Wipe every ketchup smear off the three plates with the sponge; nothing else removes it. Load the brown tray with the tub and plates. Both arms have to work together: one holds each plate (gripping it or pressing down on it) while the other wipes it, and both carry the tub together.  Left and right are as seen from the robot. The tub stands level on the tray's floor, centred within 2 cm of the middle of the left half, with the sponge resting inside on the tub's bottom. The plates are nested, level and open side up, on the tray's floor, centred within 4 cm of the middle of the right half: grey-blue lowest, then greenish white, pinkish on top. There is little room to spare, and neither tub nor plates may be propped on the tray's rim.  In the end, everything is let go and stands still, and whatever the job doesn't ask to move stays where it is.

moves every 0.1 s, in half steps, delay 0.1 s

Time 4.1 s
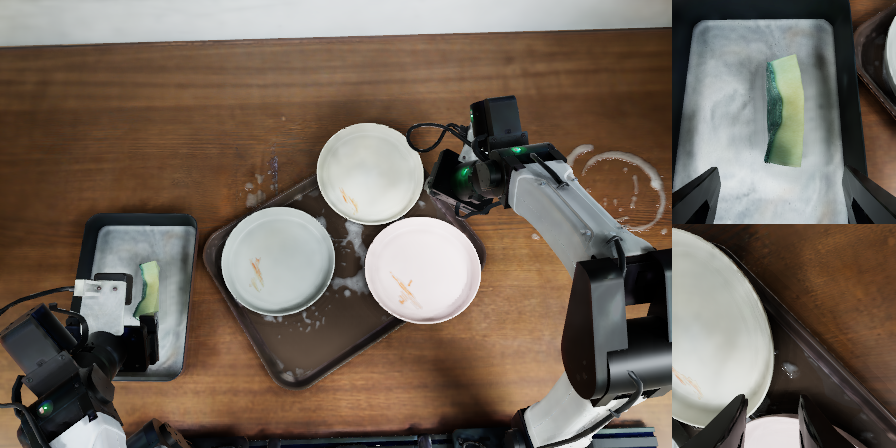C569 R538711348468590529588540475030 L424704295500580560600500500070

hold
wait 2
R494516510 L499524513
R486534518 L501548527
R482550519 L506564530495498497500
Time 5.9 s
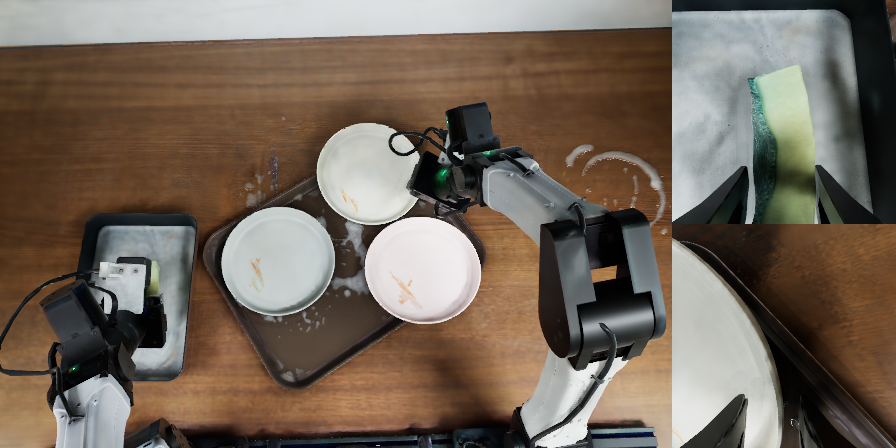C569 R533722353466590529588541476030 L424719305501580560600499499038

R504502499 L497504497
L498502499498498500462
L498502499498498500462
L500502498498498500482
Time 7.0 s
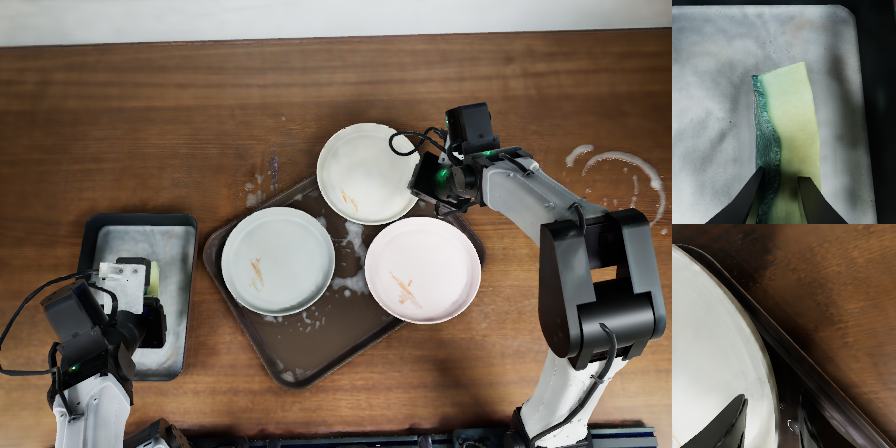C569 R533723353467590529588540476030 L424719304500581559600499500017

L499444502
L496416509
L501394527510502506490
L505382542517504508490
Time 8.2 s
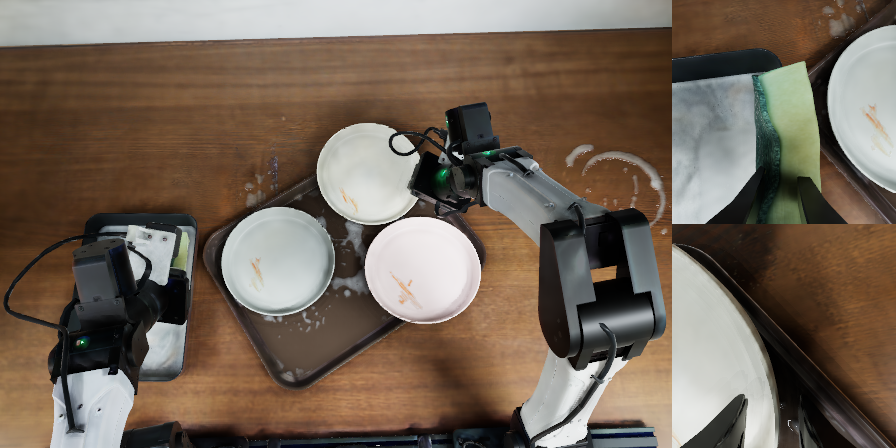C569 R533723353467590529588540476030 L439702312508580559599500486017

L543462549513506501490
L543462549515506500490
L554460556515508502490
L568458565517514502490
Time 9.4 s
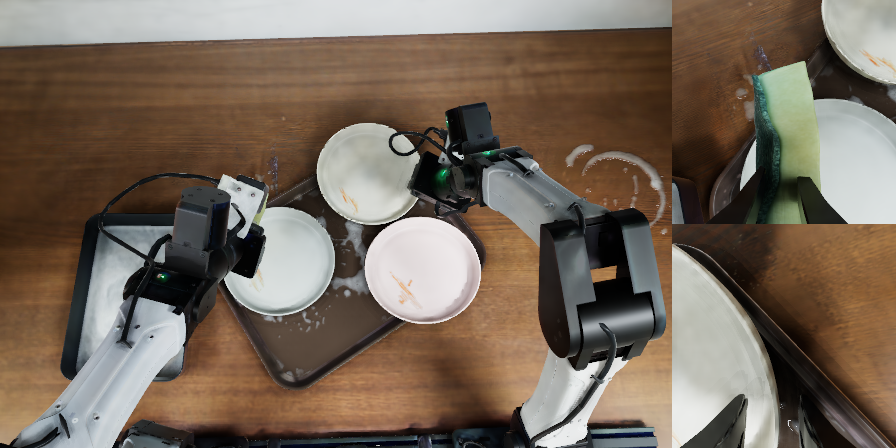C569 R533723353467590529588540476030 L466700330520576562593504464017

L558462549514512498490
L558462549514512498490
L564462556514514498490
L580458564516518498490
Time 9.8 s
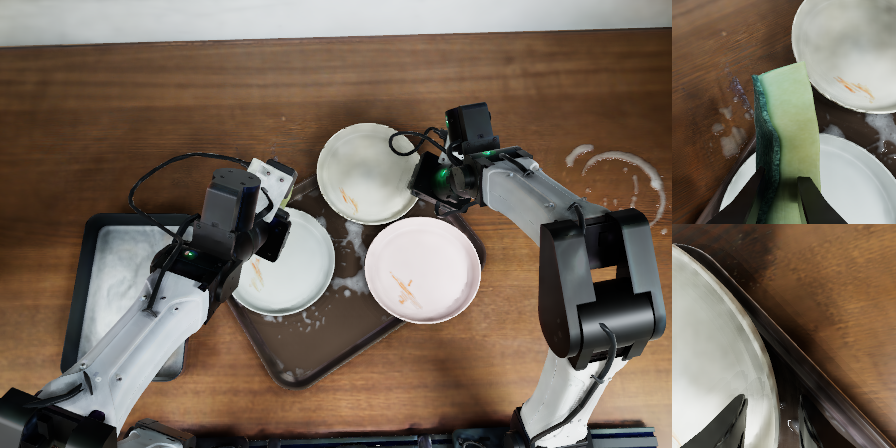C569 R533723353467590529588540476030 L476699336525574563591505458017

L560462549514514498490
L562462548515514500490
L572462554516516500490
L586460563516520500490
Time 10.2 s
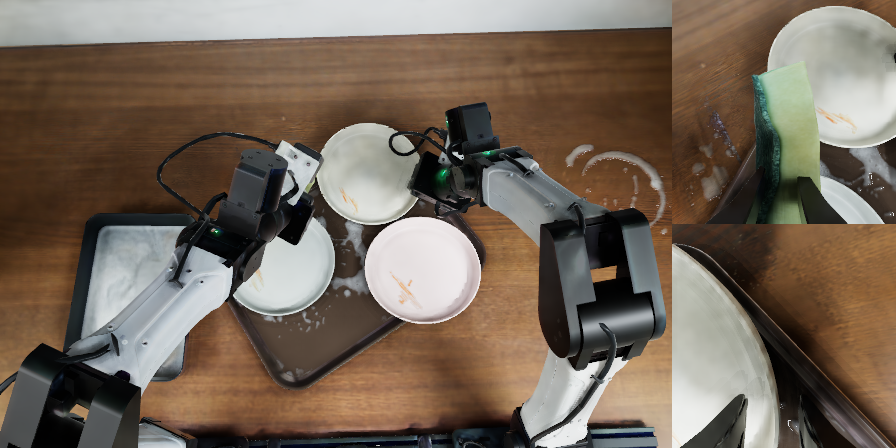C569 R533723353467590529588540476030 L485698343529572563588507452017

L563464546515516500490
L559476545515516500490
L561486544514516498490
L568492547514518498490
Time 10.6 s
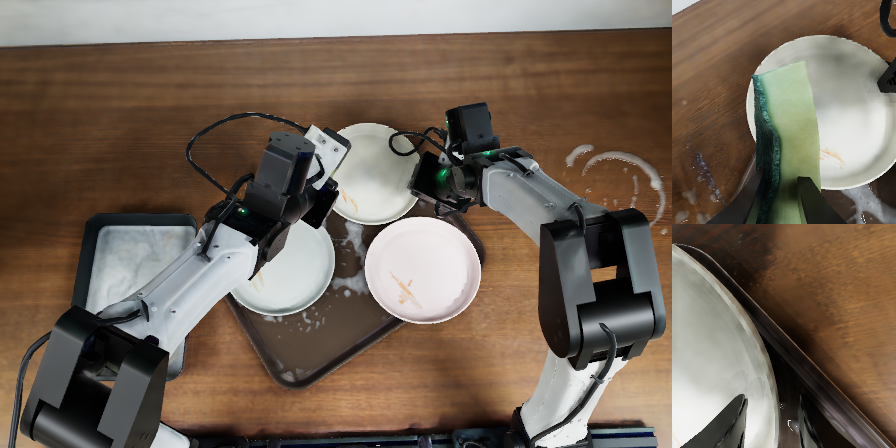C569 R533723353467590529588540476030 L494698349533570563584509446017

L556490535512516499490
L542492526512512499490
L532492521510510498490
L527498516507508496490
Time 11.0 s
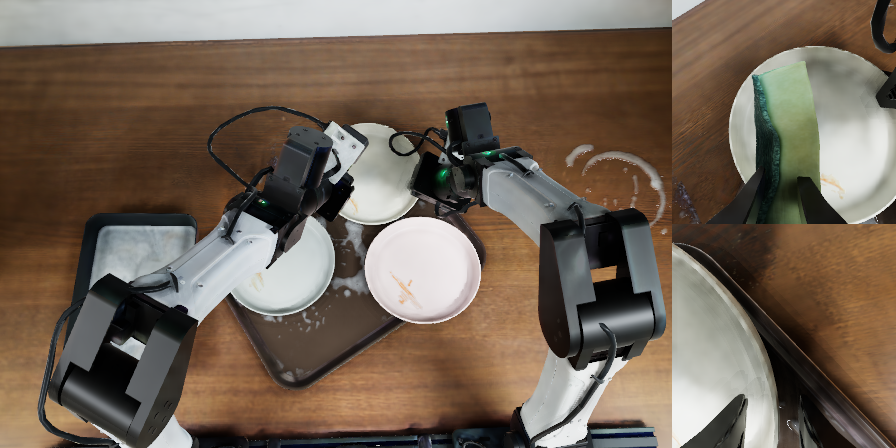C569 R533723353467590529588540476030 L499701353535569563581511443017

L524500514507506496490
L521500511505506497490
L520506505504506499490
L519510503504506499490
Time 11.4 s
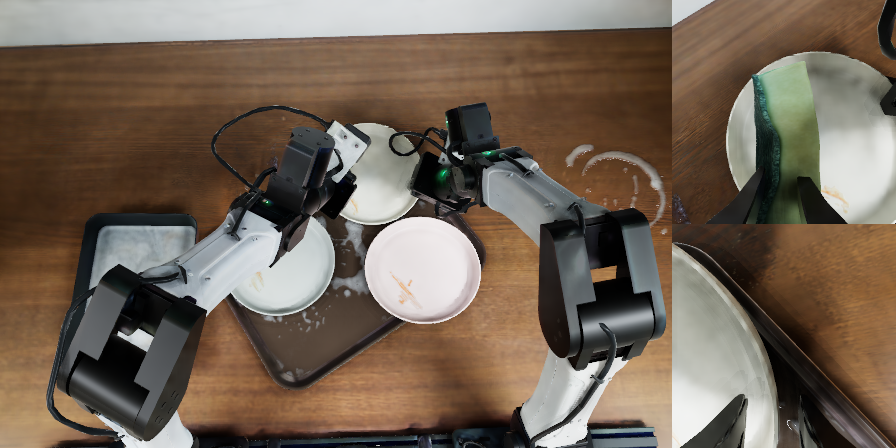C569 R533723353467590529588540476030 L500703355536567565581512443017

L519514501502506500490
L514516498500506500490
L512514497
L512508497
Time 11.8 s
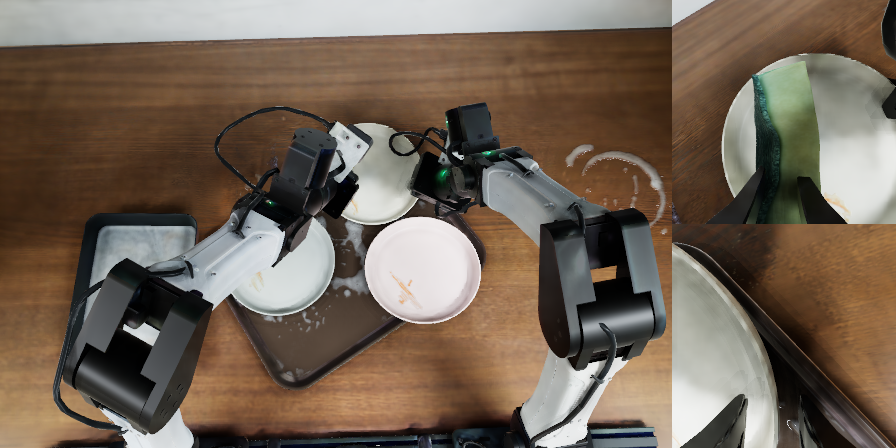C569 R533723353467590529588540476030 L501704356536567565581512443017

L512504497
L512504497502506500490
L512504497
L509504496
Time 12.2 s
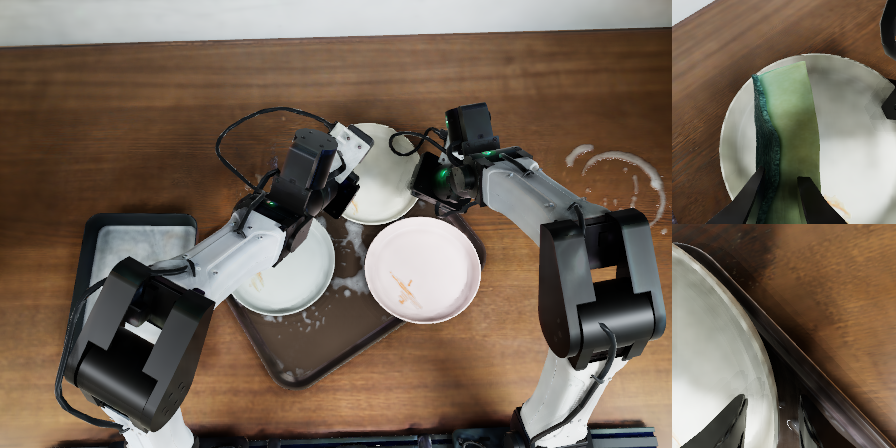C569 R533723353467590529588540476030 L502705356537566565581512442017

L505502497
hold
hold
hold
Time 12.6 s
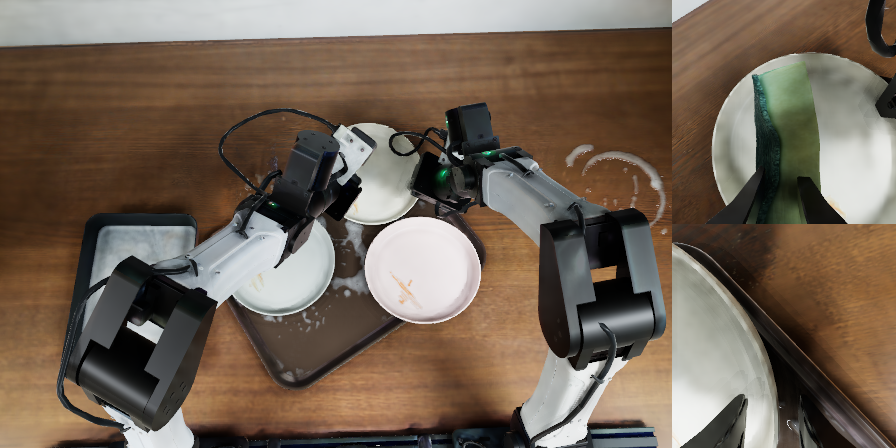C569 R533723353467590529588540476030 L503705355538566565580512441017

R500500500500500502482
R500500500500500502482
R500500502500500500491
R501498504
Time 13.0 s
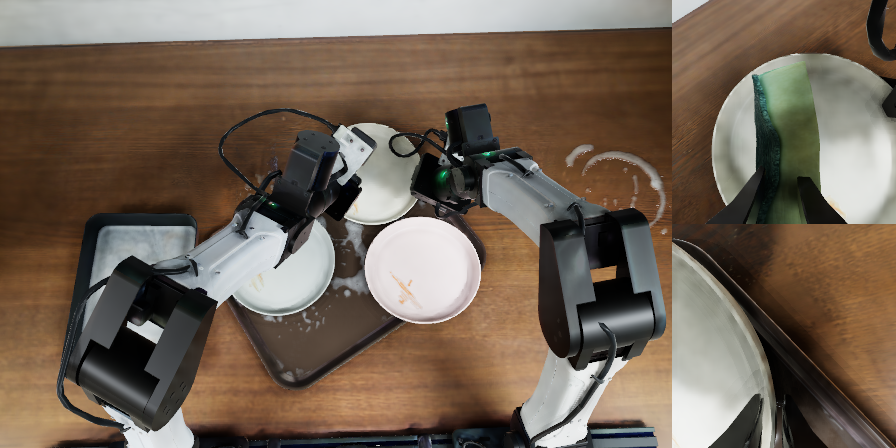C569 R534723353467590529588540475012 L503705355538566565580512441017

R501498504
R501498504
R501498504502500500488
R501498504502500500488
hold
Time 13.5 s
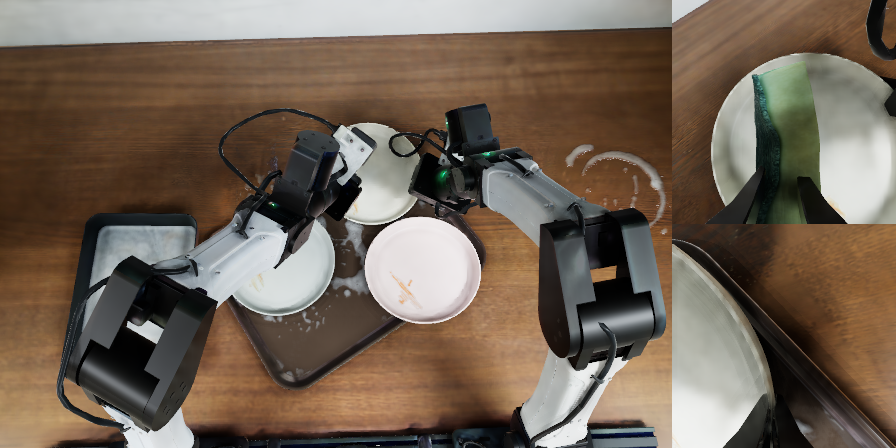C569 R533723353467590529588540475004 L503705355538566565580512441017

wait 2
L505520503
L512542507
L509558504
L500562500494500501490
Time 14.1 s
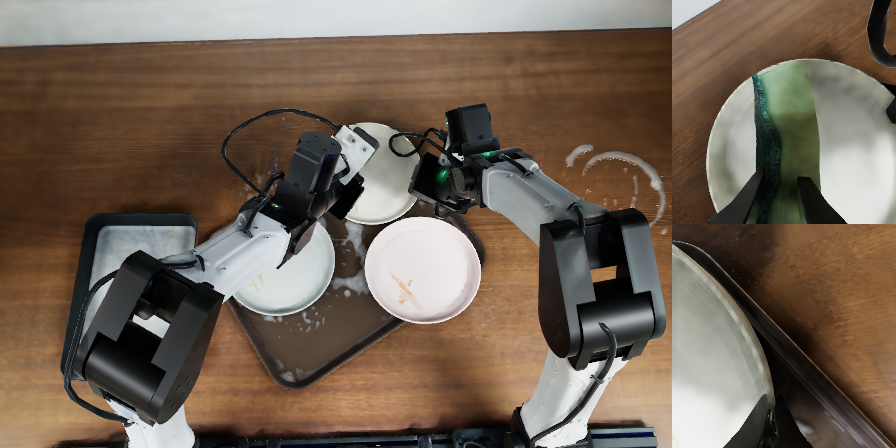C569 R533723353467590529588540476003 L504708356539564566579513440017

L494548501
L495536505
L503526495
L510520483
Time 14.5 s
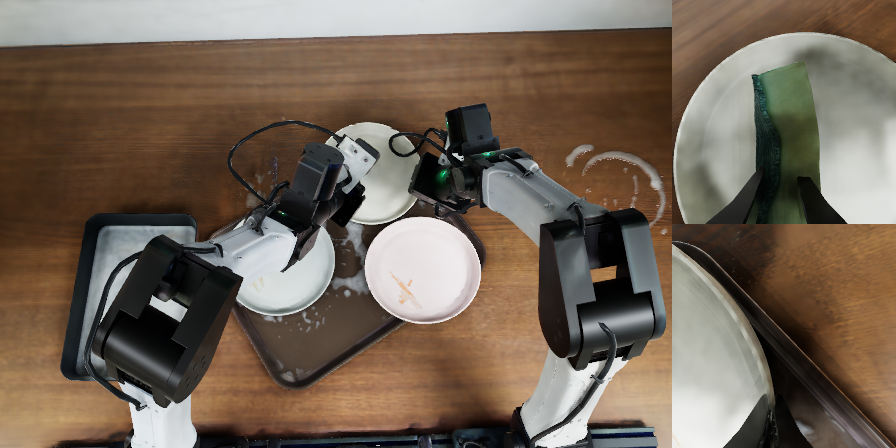C569 R533723353467590529588540476003 L505714356539565565579512440017

L518520475
L525520467
L531522461494498500490
L536522456491500498490
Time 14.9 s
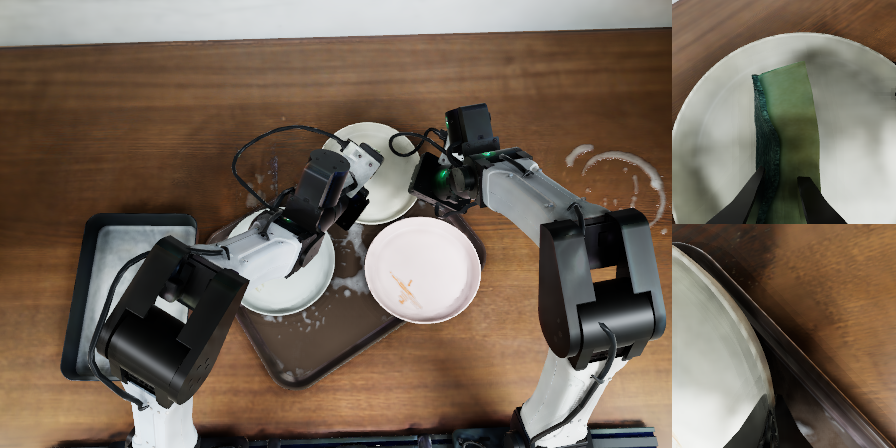C569 R533723353467590529588540476003 L506715355538563568580515442017

L518520473489500499490
L493518496489500499490
L472514513491500498490
L463510526492500500490
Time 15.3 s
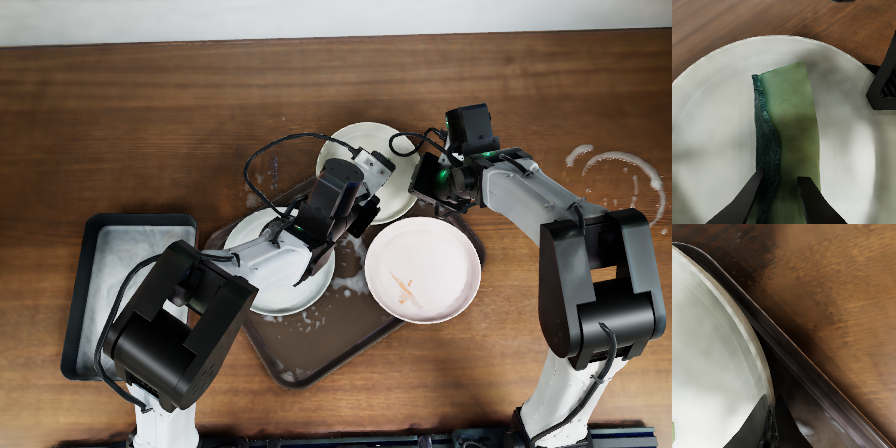C569 R533723353467590529588540476003 L510715352539564567579514440017

L463506540492498500490
L465504556495496503490
L472502569499494504490
L478502576501494506490
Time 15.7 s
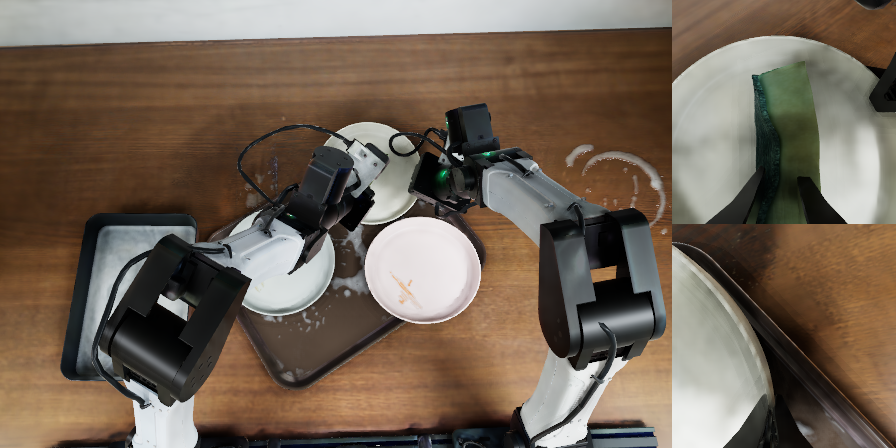C569 R533723353467590529588540476003 L509715355543565562577509437017

L479494557502492508490
L479480540501494506490
L480456528503492505490
L484430525505492503490
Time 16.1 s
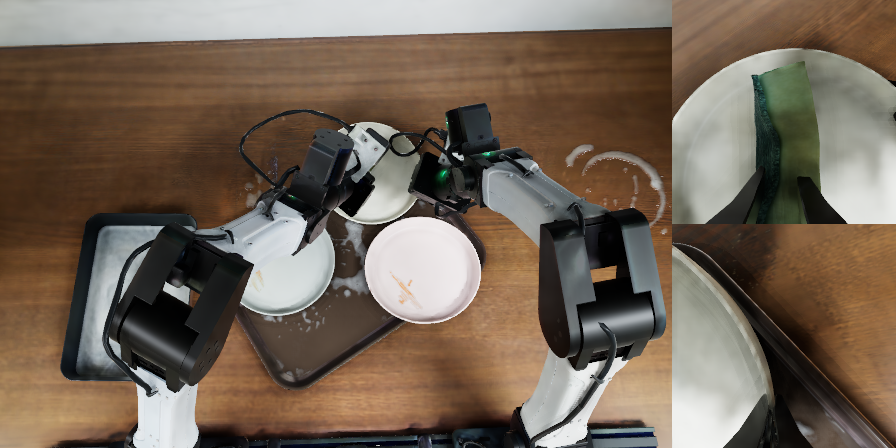C569 R533723353467590530588540476003 L509715360542567561577509437017

L478408512507492502490
L473390501512494499490
L475382498515494496490
L478404504515494494490
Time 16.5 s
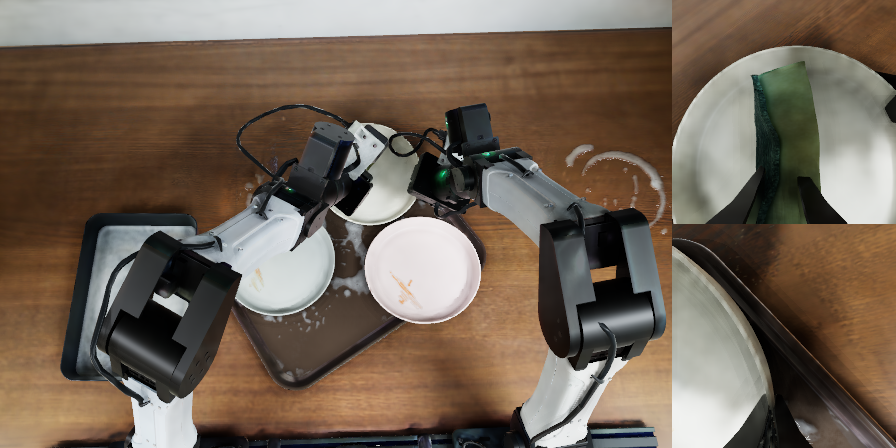C569 R533723353466590529588541476003 L507709358540570559577509437017

L474434496508494498490
L473456490504494501490
L473454490504494501490
L476446496506494499490
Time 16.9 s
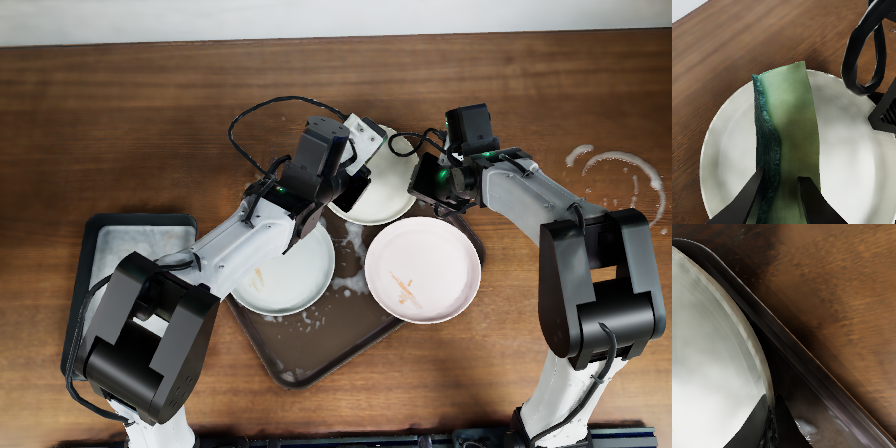C569 R533723353466590529588541476003 L506702356540568561578510438017

L477444498508494498490
L479450499508494498490
L477454498506494499490
L477456498506494499490
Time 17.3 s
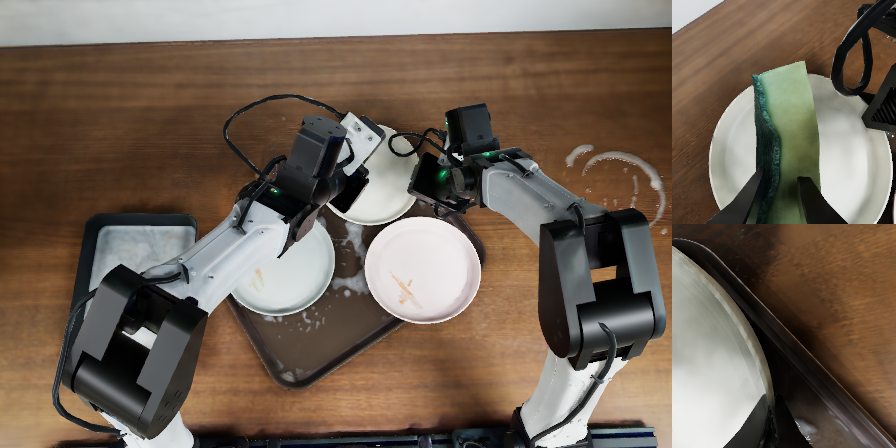C569 R533723353466590529588541476003 L505698355541568561578510438017

L479456497506494499490
L480460501506494499490
L480466503506494499490
L483470504506494499490
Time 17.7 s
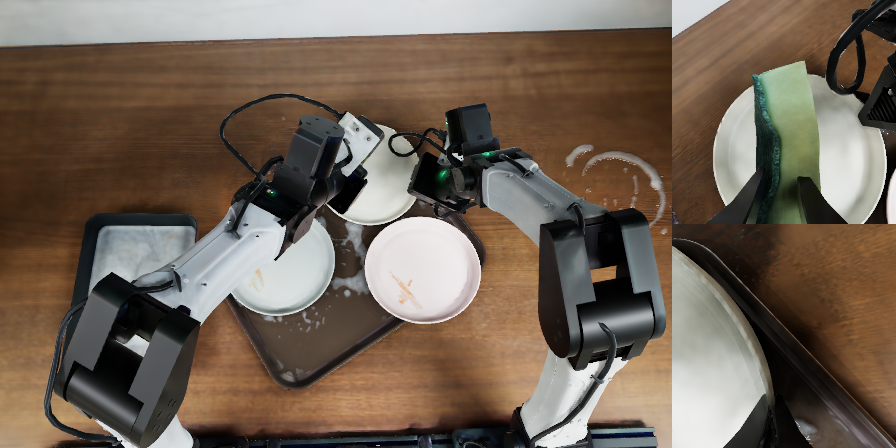C569 R533723353466590529588541476003 L505696354541568562578510438017

L483470504504494499490
L483468506506494499490
L483466506506494499490
L485468508506494499490
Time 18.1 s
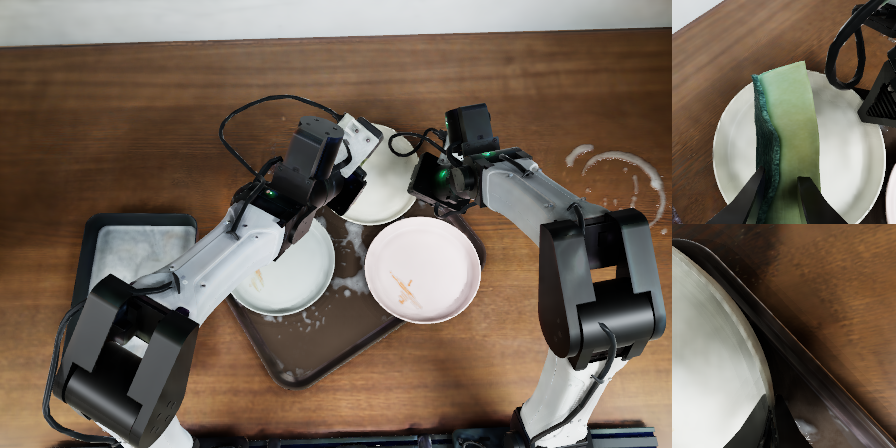C569 R533723353466590529588541476003 L504696353540568562578510438017

L487480507
L491494506
L497498505
L501498504
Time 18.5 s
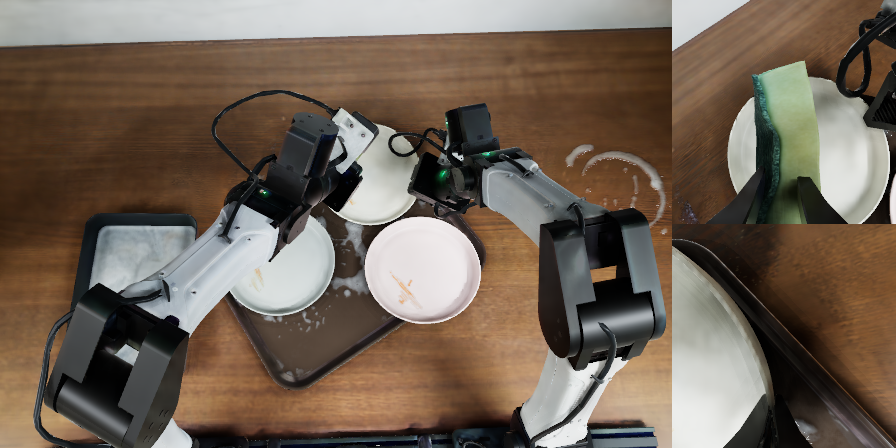C569 R533723353466590529588541476003 L503693354539567564579511440017

L503498503
L503496503
L503496503
L503496503
L503496503
L503496503
L503496503
L503496503
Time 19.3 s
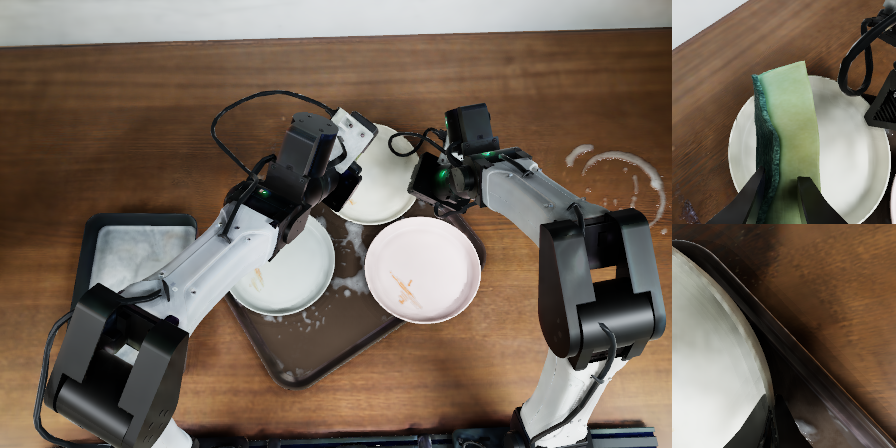C569 R533723353467590529588541476003 L502693354539567564579511440017

hold
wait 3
L505504470
L507504440
L504506418
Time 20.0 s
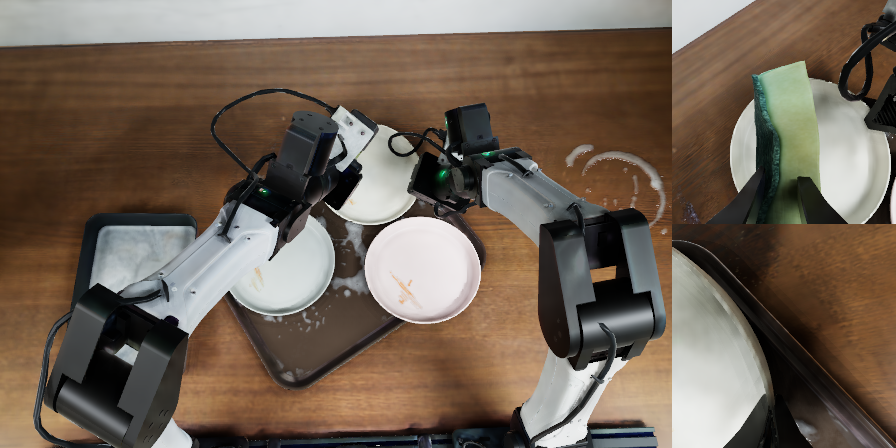C569 R533723353467590529588541476003 L502692353538566564580511441017

L516510403
L522514401498502500490
L522522408
L529526412487508497490
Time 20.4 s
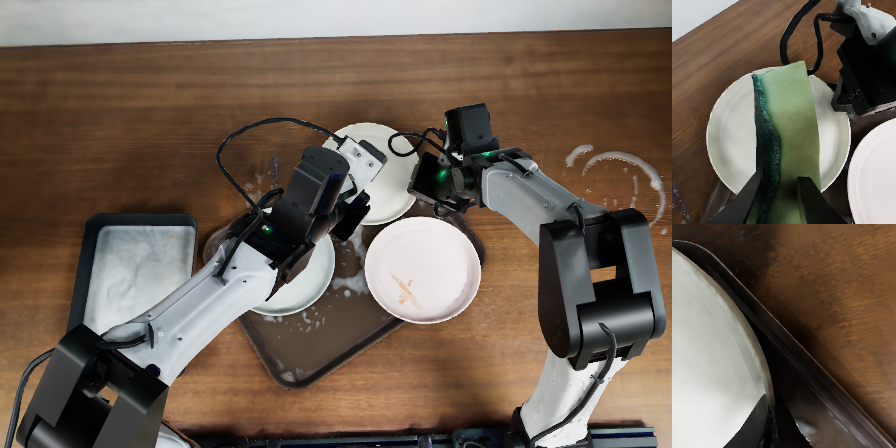C569 R533723353467590529588540476003 L506691340540565564579511440017

L533526421482512492490
L536526425477514491490
L536528431477516491490
L536526437480516493490
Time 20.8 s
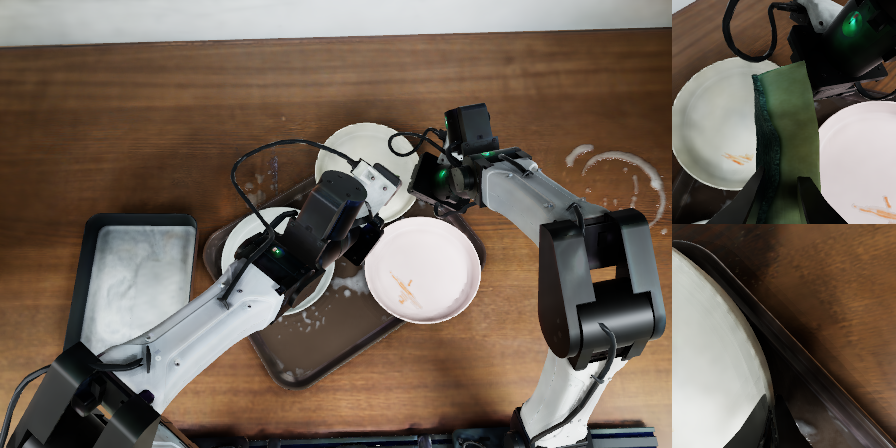C569 R533723353467590529588540476003 L511692332545567559577505436017

L532524446482514492490
L529522451484514494490
L524522457484512496490
L523522459487512497490
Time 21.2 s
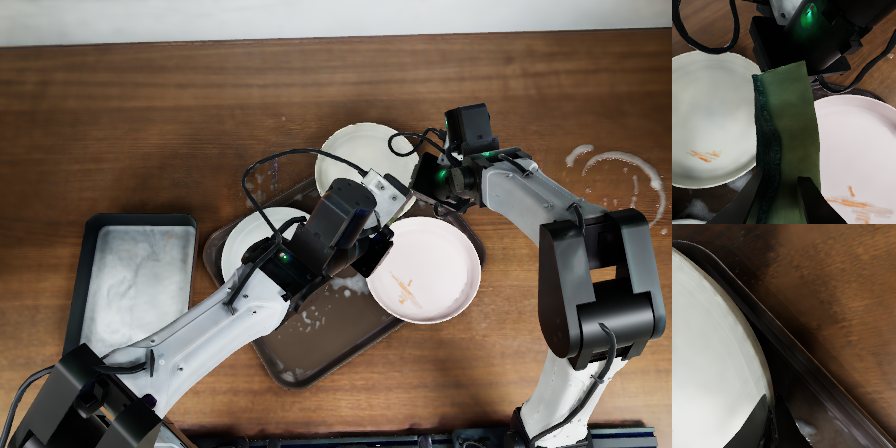C569 R533723353467590529588540476003 L515693327550569552574497433017

L521520462487510497490
L522520463489510499490
L522520465489510499490
L519520468489510499490
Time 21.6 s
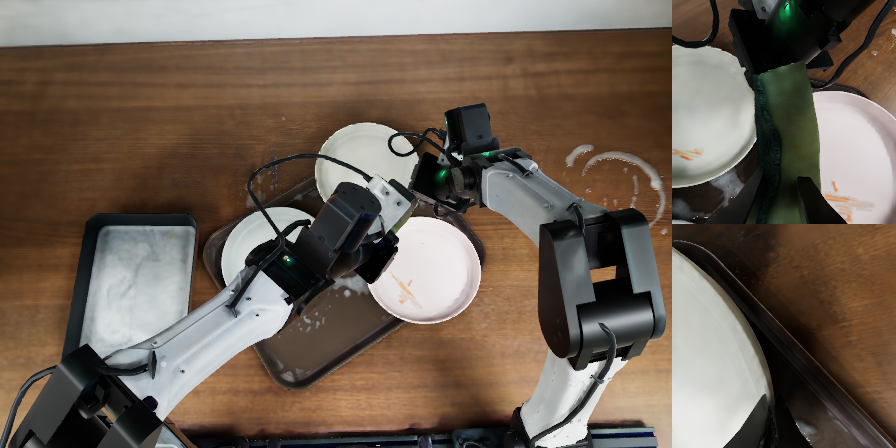C569 R533723353467590529588540476003 L517693324553570549572494431017

L514520474492508500490
L511520477492508502490
L509520479494508501490
L509518479494508501490
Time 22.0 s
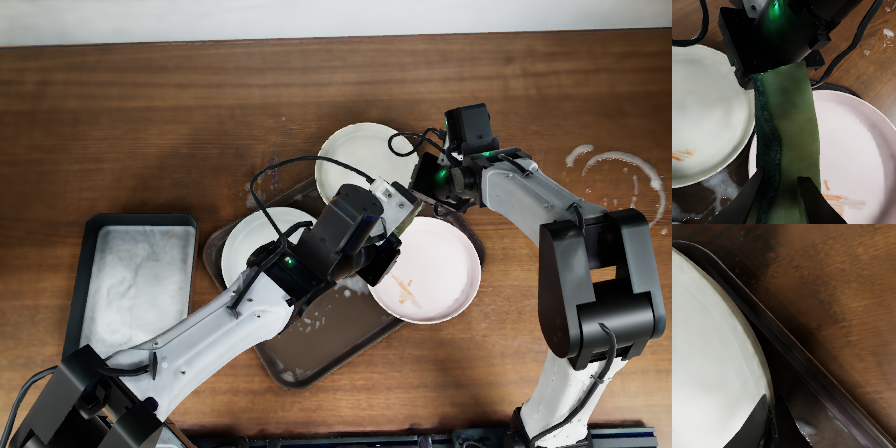C569 R533723353467590529588540476003 L518693323554570547572492431017

L509518479494506501490
L508518482495506503490
L503518487495504503490
L498516492
